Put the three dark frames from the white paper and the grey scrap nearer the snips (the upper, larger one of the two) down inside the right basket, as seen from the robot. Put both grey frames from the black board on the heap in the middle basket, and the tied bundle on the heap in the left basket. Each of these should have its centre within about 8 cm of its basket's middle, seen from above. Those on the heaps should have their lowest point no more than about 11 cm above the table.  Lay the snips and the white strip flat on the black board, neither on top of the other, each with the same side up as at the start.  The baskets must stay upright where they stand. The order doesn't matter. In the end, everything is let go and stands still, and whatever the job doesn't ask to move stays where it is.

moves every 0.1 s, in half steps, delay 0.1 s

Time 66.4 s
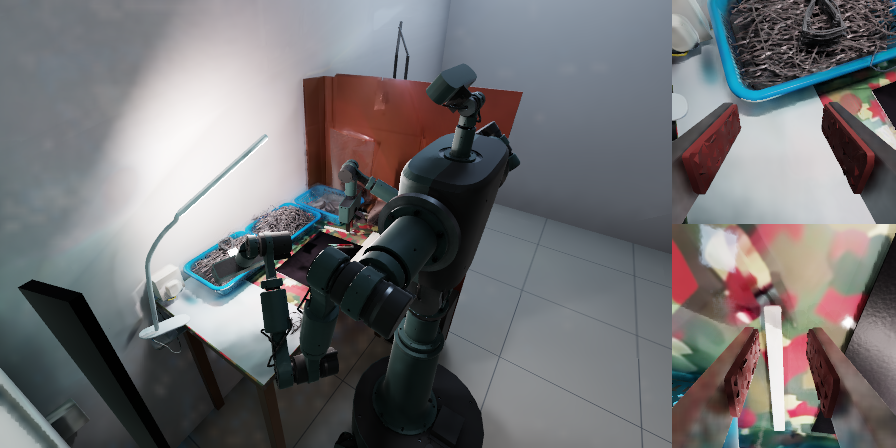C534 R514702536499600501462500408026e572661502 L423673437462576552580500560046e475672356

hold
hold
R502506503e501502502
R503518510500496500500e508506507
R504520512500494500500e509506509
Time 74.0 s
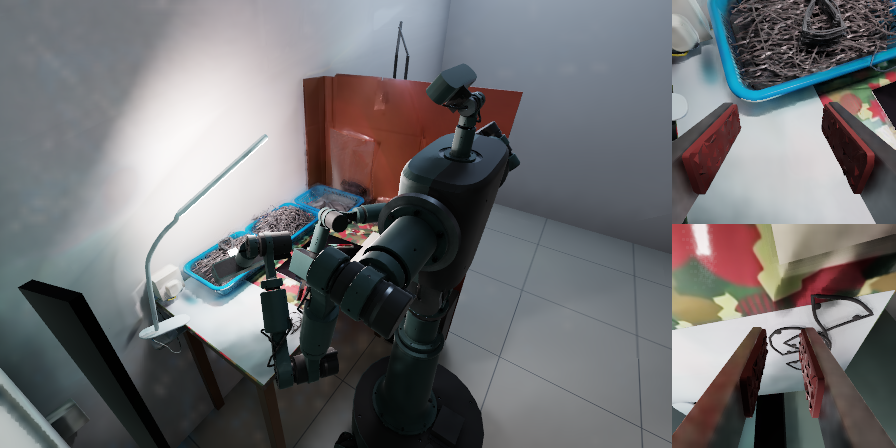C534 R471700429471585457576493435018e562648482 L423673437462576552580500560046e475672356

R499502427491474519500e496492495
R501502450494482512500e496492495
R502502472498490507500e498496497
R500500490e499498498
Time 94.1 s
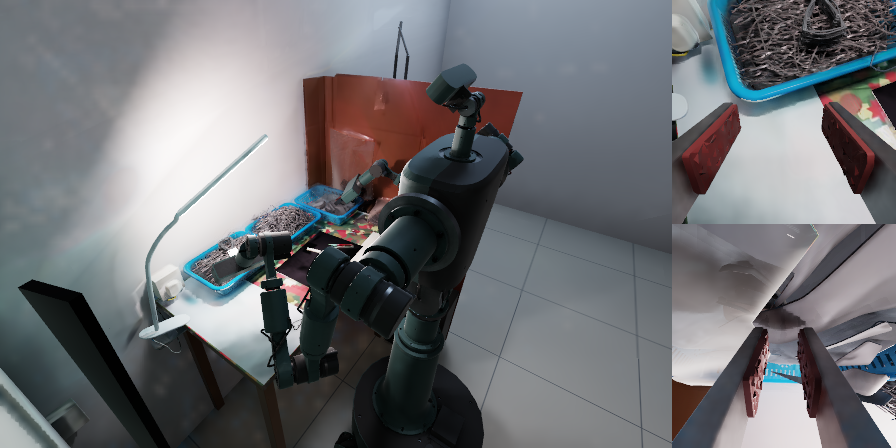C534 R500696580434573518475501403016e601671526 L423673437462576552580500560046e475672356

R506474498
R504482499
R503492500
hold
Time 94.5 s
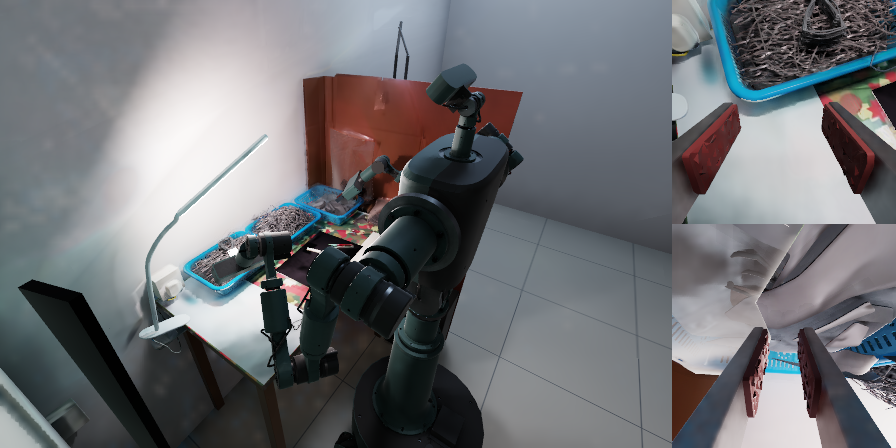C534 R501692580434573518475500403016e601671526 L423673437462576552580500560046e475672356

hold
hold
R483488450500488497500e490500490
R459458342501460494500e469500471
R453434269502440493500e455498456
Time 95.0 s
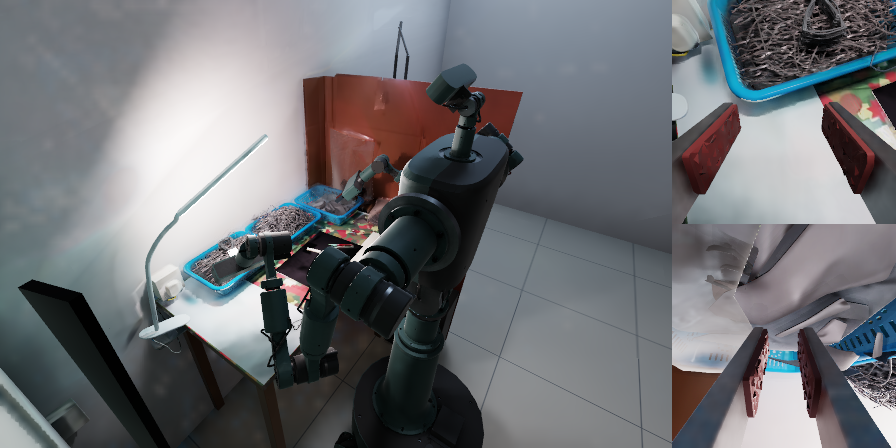C534 R499689571434574512483501402016e600671525 L423673437462576552580500560046e475672356

R475444313504450495500e463496463
R493474423502480499500e485498483
R499494488
hold
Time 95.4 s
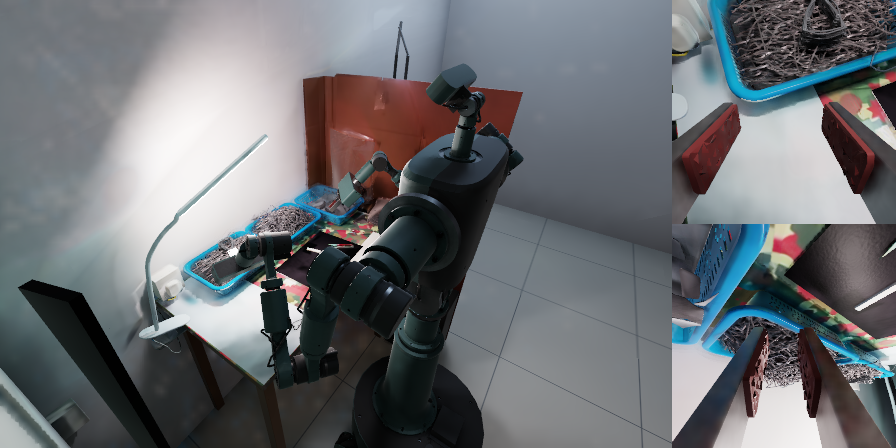C534 R494680540435576495510503401016e593670518 L423673437462576552580500560046e475672356

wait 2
R492504486500496500500e496498498
R471512450499486498500e483496490
R445520404498474497500e466490480
R429526359495462496500e452482471
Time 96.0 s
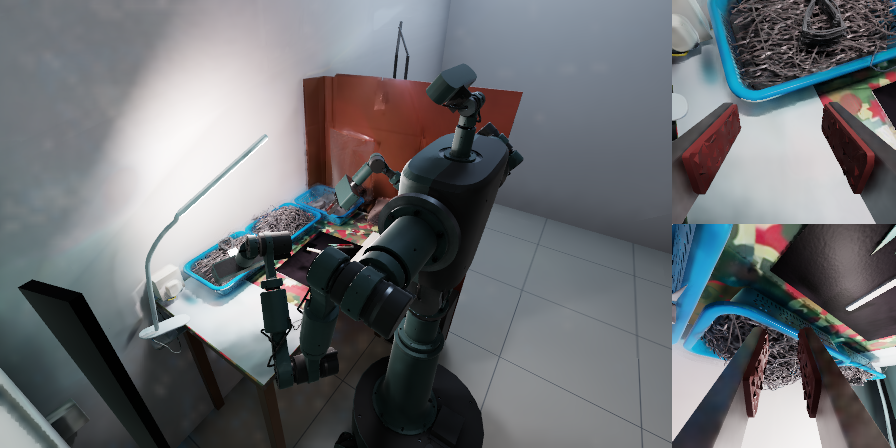C534 R489682533436576491517502401016e591669517 L423673437462576552580500560046e475672356

R425530322494454495500e441476464
R429532297496448495500e435470456
R441530280498446497500e433464450
R459530277499446496500e434458444
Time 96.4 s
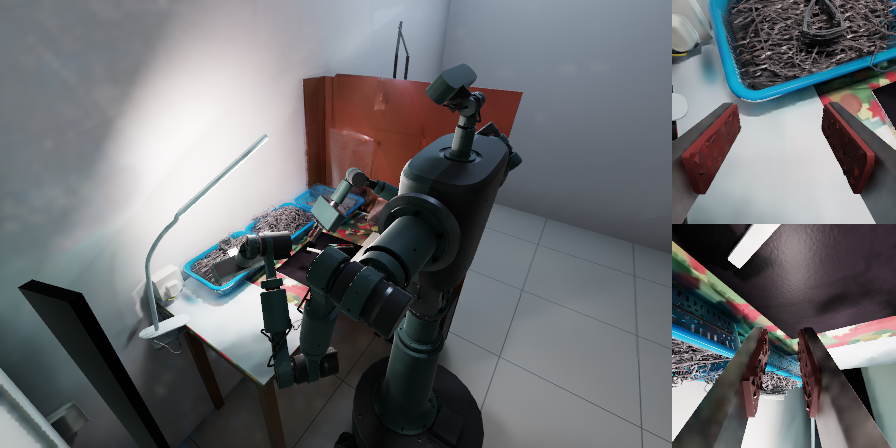C534 R474689493447578467551498414016e578664508 L423673437462576552580500560046e475672356

R476530284502448493500e434450440
R492528303505452494500e440448438
R505526330508458497500e452450438
R510524361509464499500e462454441
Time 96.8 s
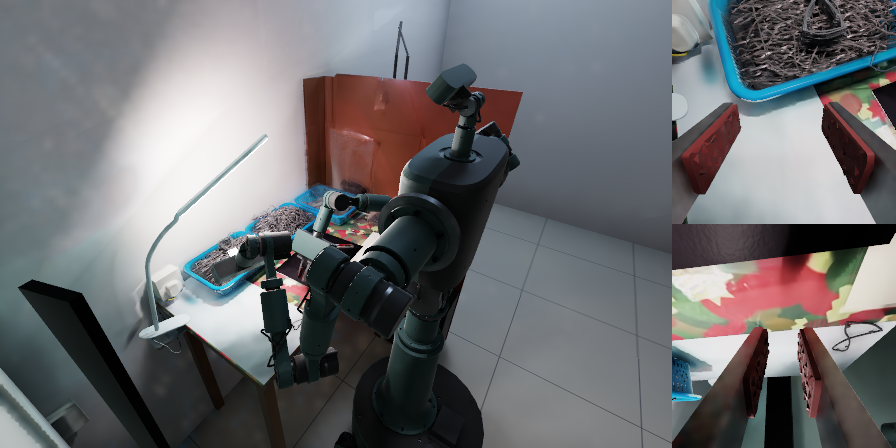C534 R470696448466581452579497439016e566653496 L423673437462576552580500560046e475672356

R513522392509470499500e469456448
R511516420507478500500e478464457
R507512445507486502500e486474468
R505508469506492501500e494486482
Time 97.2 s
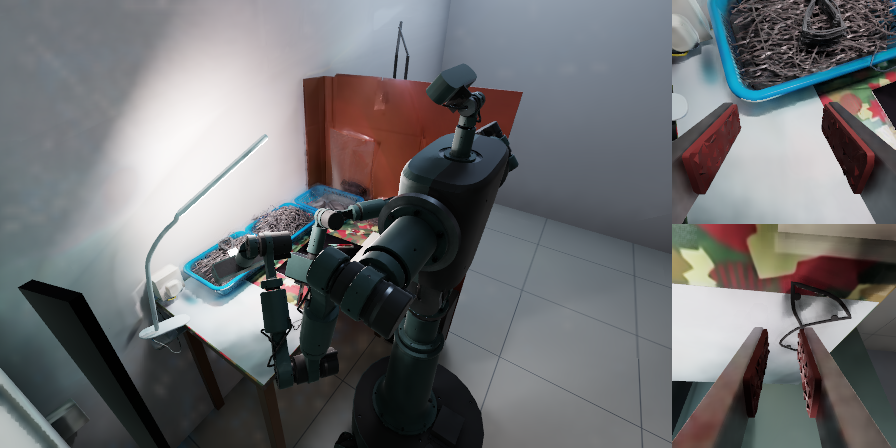C534 R473700427477584451590500456016e559645485 L423673437462576552580500560046e475672356

R503502490e497494492
hold
hold
hold
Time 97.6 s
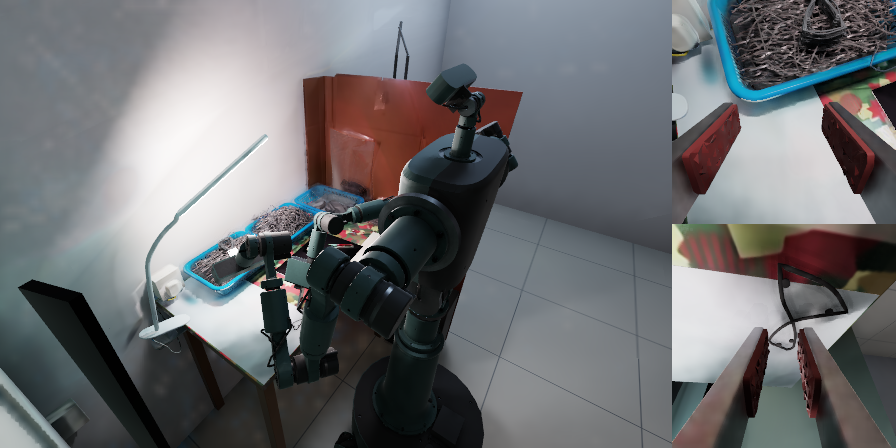C534 R473701424478585452591501459016e558643483 L423673437462576552580500560046e475672356

hold
R500506500e503502500
R500518500e504506499
R501520502500502500500e506508498
R503510500e504506499
R500502500
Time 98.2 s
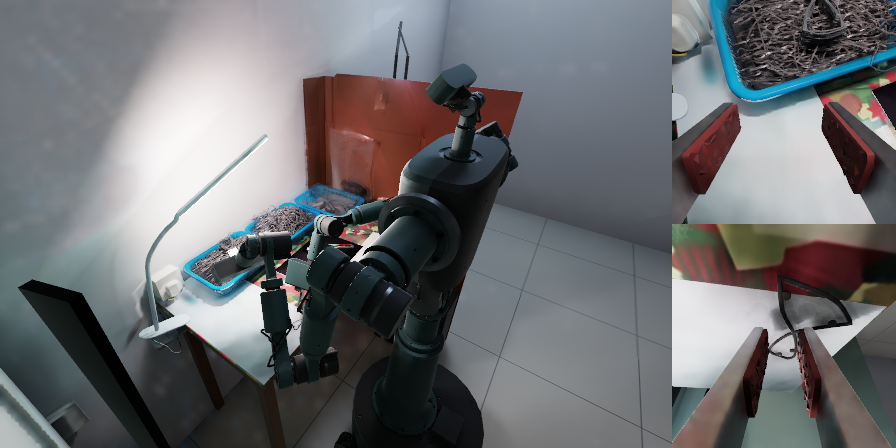C534 R473703424477585452591501458016e559643483 L423673437462576552580500560046e475672356

hold
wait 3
R500506500
R501512502500502500500
R501512502
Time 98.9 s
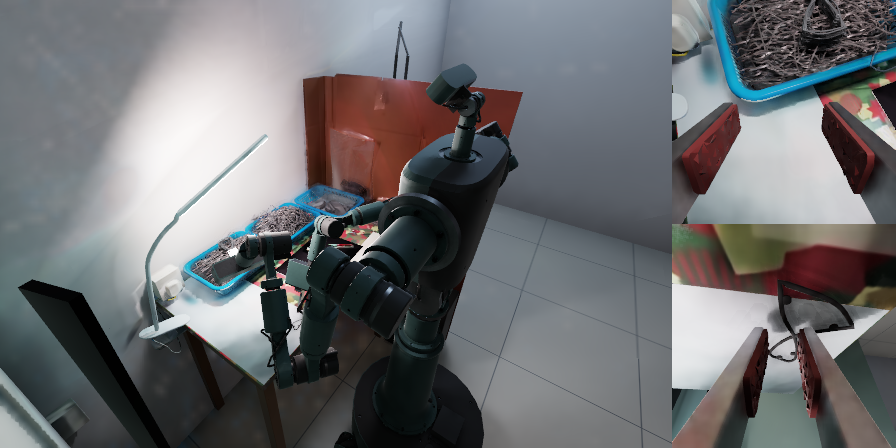C534 R473704424477585452591501458016e559644483 L423673437462576552580500560046e475672356

R500508500
R500506500
R500506500
R500504500
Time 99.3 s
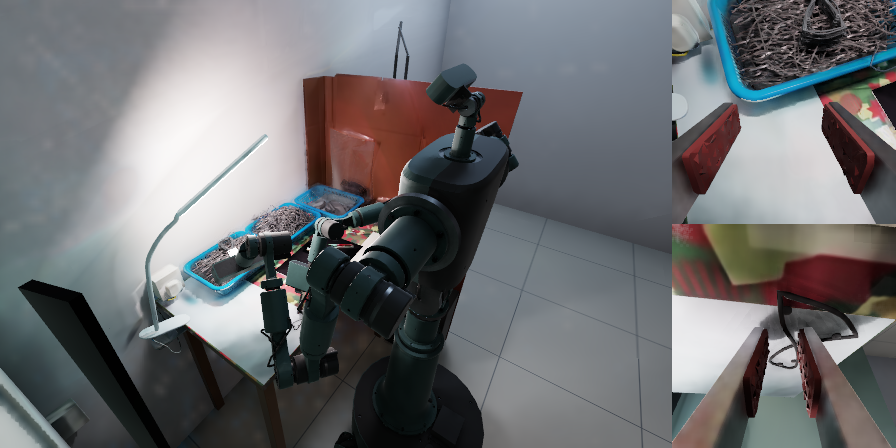C534 R473706425477585453590501457016e559644483 L423673437462576552580500560046e475672356

R500504500
R500504500
R500504500
R500504500500500500484
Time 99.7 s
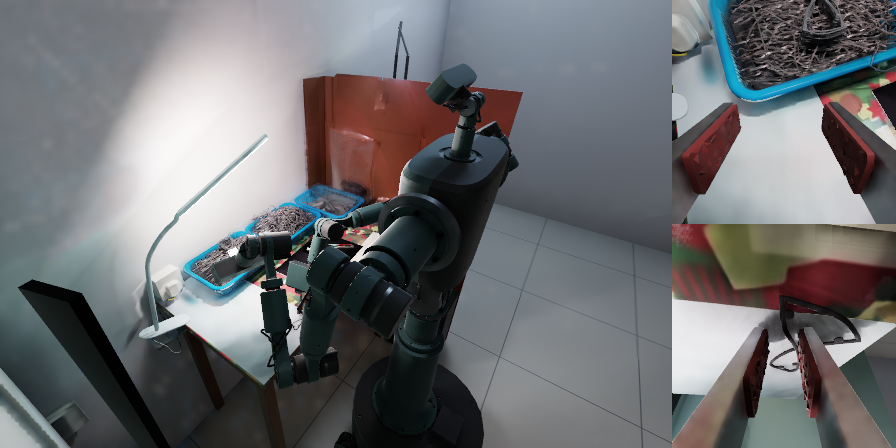C534 R473707425476585453590501457016e559644482 L423673437462576552580500560046e475672356

R500502500500500500484
R502502499
R500500500
R500500500
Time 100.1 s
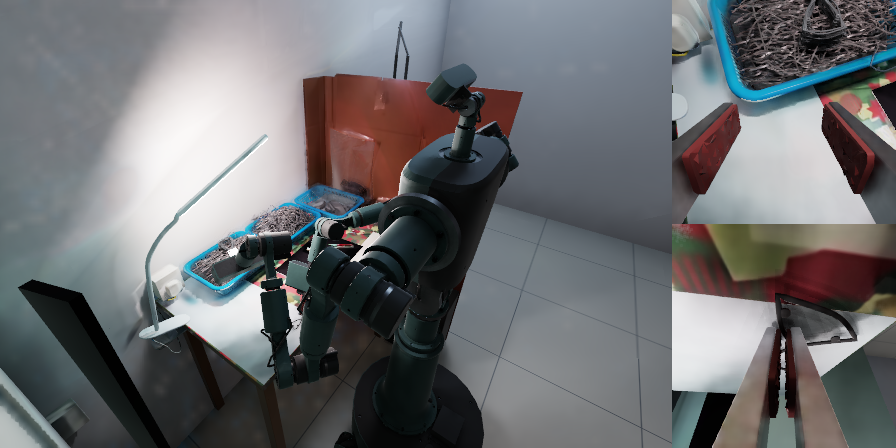C534 R473706424476585452590501457002e559644482 L423673437462576552580500560046e475672356

hold
hold
R500488503e500502507
R501462509e500504517
R503458510e499504518
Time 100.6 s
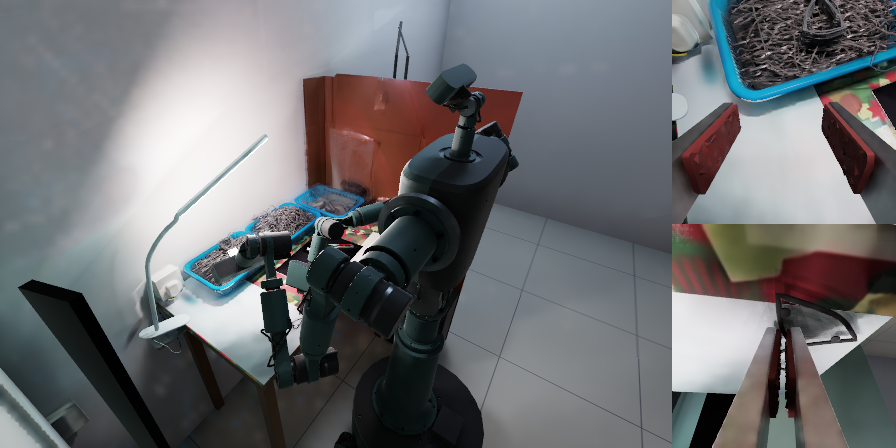C534 R473704425477585452591501458002e559644483 L423673437462576552580500560046e475672356

R500482507e500502510
hold
hold
hold
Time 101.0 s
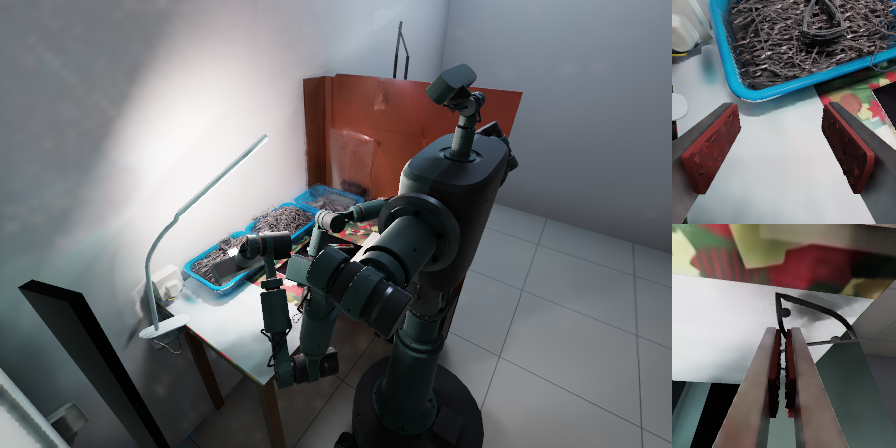C534 R473700426477585452591501458002e559645486 L423673437462576552580500560046e475672356

hold
R499498513499502498499e503506508
R495492551496512498499e507516527
R487486604495524496499e517532554
R485480659496534495499e526538573
R491472712498544497499e538544586
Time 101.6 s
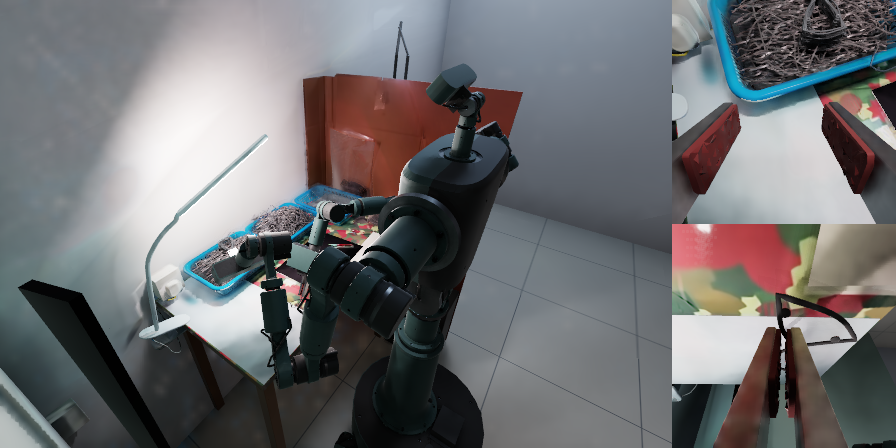C534 R471697442473584453584498446002e562649494 L423673437462576552580500560046e475672356

R506466756499554498499e551548594
R531462787502562499499e560544595
R559456794503564500499e566538590
R582454779506564501499e566530580
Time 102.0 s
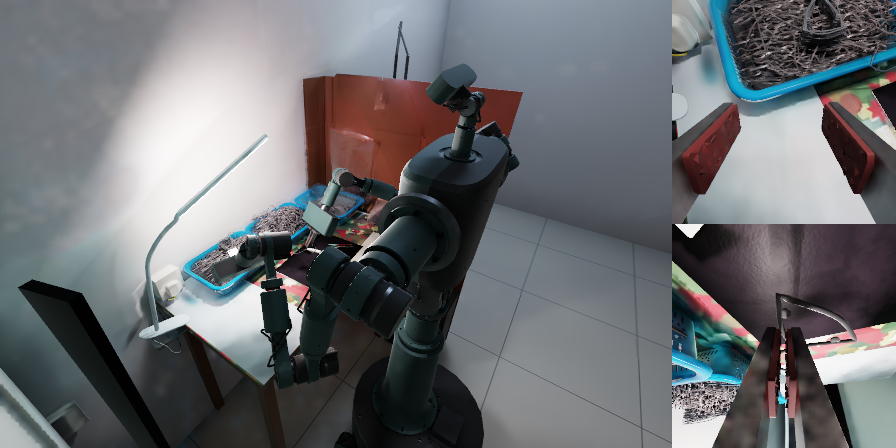C534 R475689499457584468555497416002e572658513 L423673437462576552580500560046e475672356

R593456739506558501499e560522565
R588462681506546501498e548514549
R558476606504528502498e531508529
R523492538503510500498e513504511
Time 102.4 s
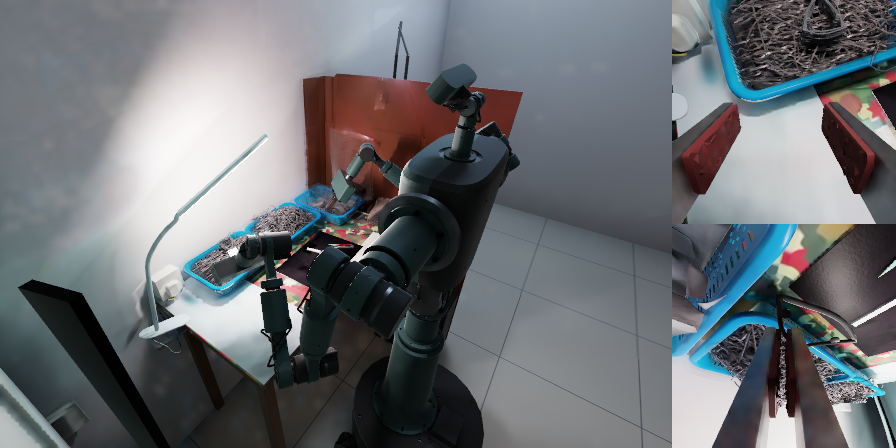C534 R493680545448585491518501402002e584663526 L423673437462576552580500560046e475672356

R505500506
hold
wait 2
R501518549498512501498e508498514
R514558661498540501498e526494543
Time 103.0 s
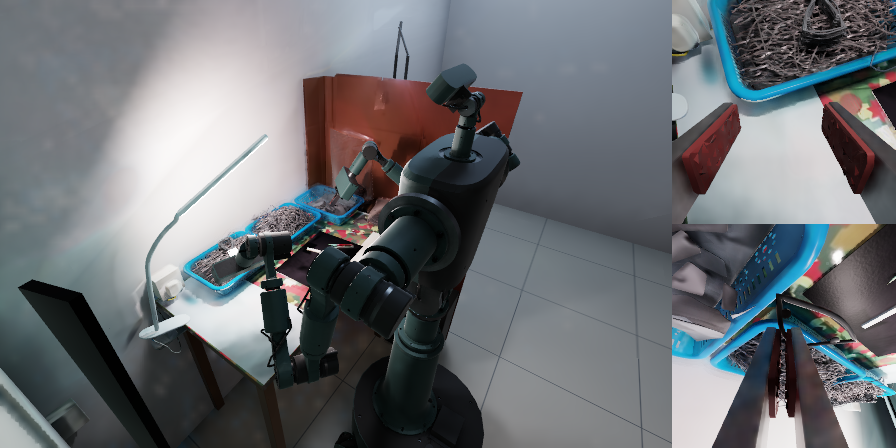C534 R494681550447584493514501401002e586663528 L423673437462576552580500560046e475672356

R544584740500558500498e539490563
R553566694502546499499e532490551
R527526582502518499499e512494523
R503504515
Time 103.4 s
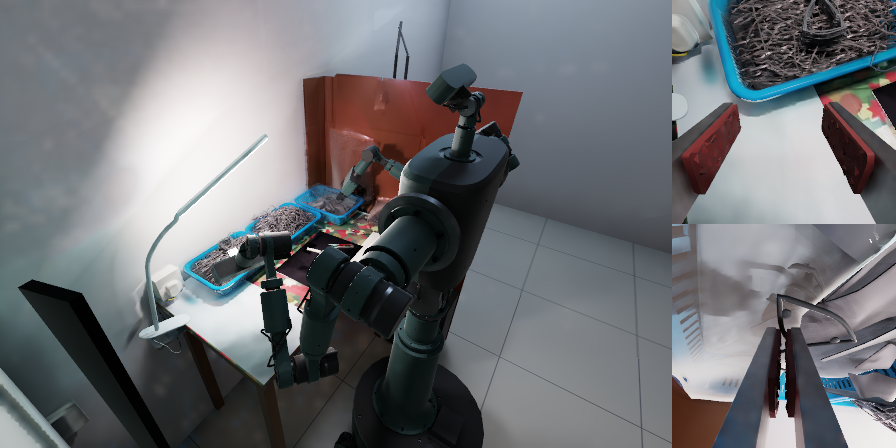C534 R502694588448585510483501402002e592662537 L423673437462576552580500560046e475672356

hold
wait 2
R500508500
R500516500
R502512499
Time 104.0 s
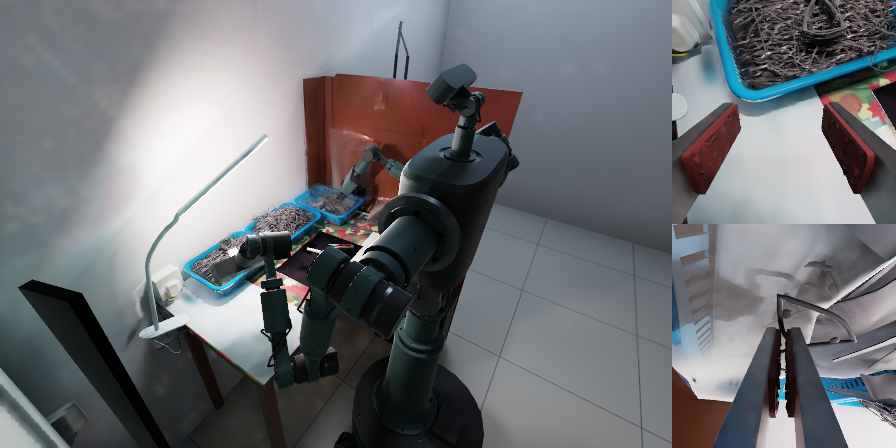C534 R502695589447584511482501402002e592662537 L423673437462576552580500560046e475672356

R502510499
R500512500
R500508500500500500515
R500502500500500500515
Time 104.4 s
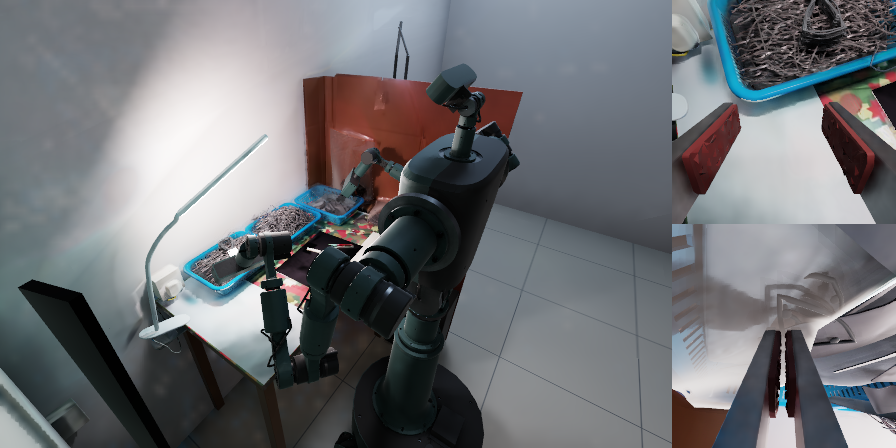C534 R502697589447584510482501402006e593662537 L423673437462576552580500560046e475672356

R500500500500500500506
hold
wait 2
R502490499
R504478499
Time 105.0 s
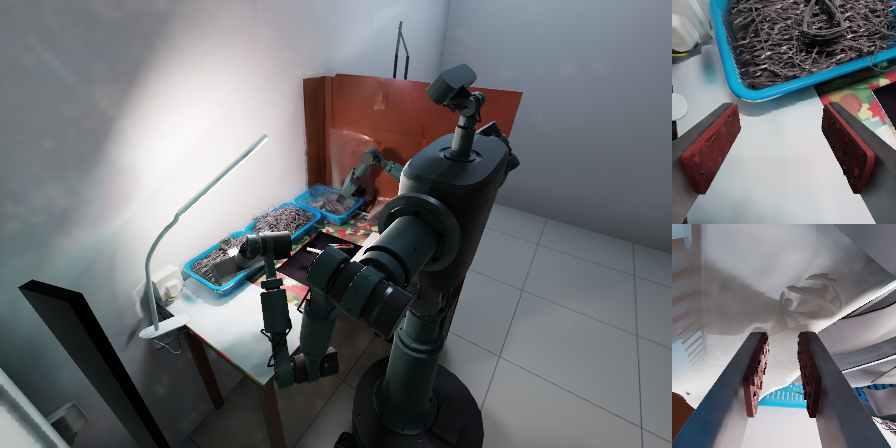C534 R502697588448584510482501402016e593662537 L423673437462576552580500560046e475672356

R504474499
R504474499
R504482499
R502492499
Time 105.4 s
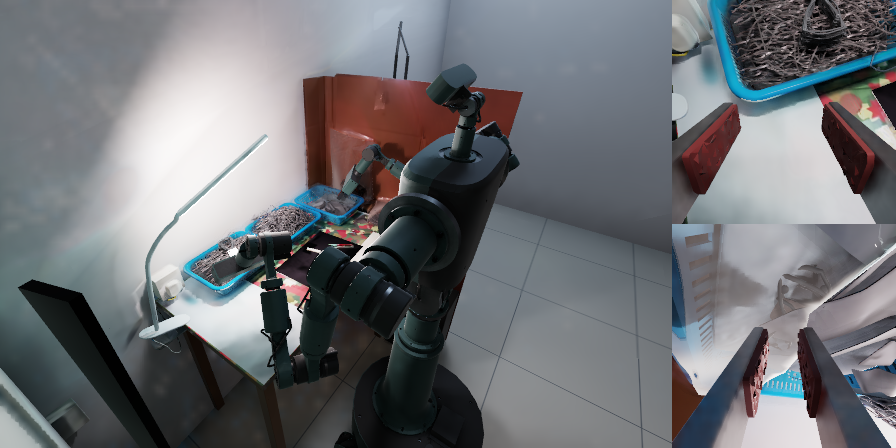C534 R503693588448585510483501402016e592662537 L423673437462576552580500560046e475672356

hold
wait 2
R505488494e498500497
R520456476e493504488
R541426461500498500500e488508477
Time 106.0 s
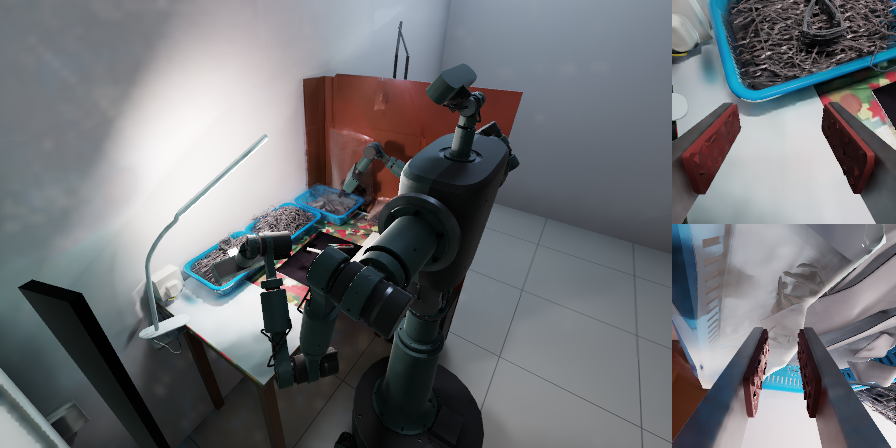C534 R504689587448585510483501402016e592662537 L423673437462576552580500560046e475672356

R557418456e484510472
R562432462e488510474
R544460475498502501500e493506483
R517486490e497502492
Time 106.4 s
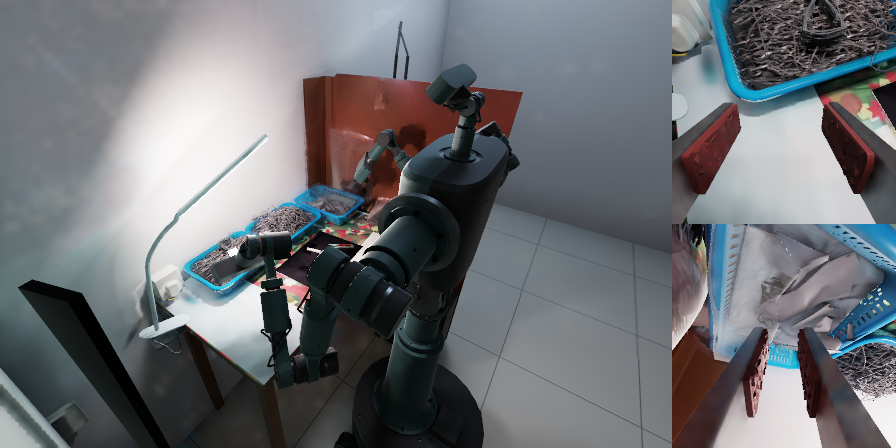C534 R515674579447584510483501401016e589664532 L423673437462576552580500560046e475672356

R503498498
hold
hold
hold
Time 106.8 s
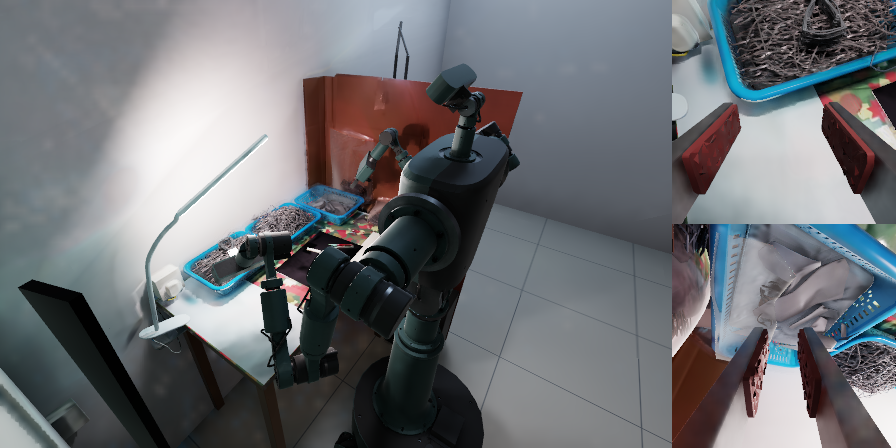C534 R517673578447584510483500402016e589664531 L423673437462576552580500560046e475672356

hold
hold
hold
hold
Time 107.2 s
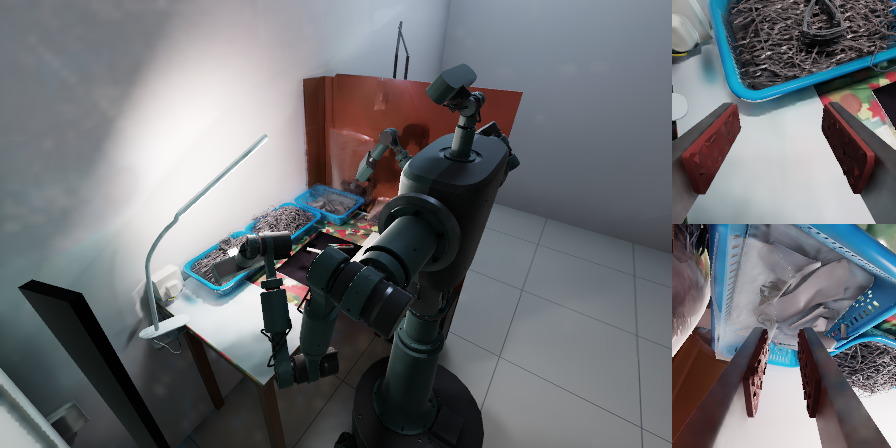C534 R517673578447584510483500402016e589664531 L423673437462576552580500560046e475672356

hold
hold
hold
hold
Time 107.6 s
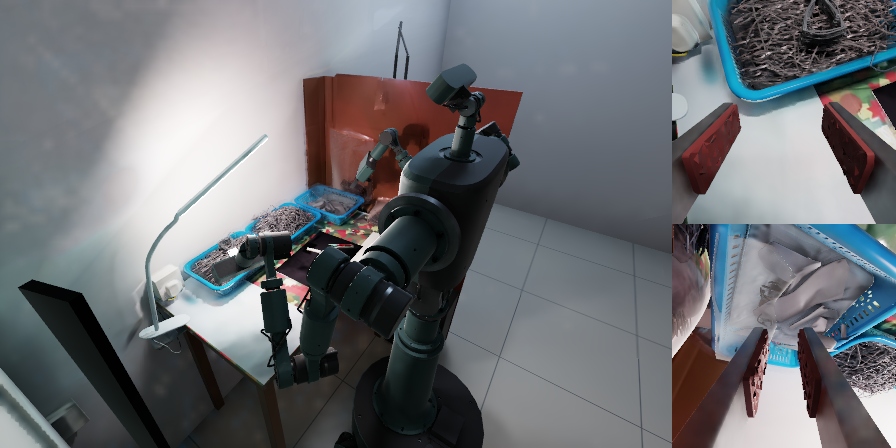C534 R517673578447584510483500402016e589664531 L423673437462576552580500560046e475672356

hold
hold
hold
hold
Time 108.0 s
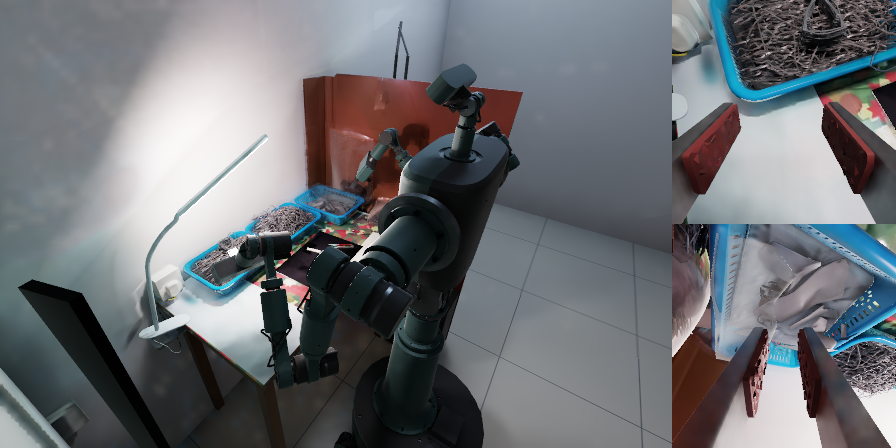C534 R517673578447584510483500402016e589664531 L423673437462576552580500560046e475672356

done
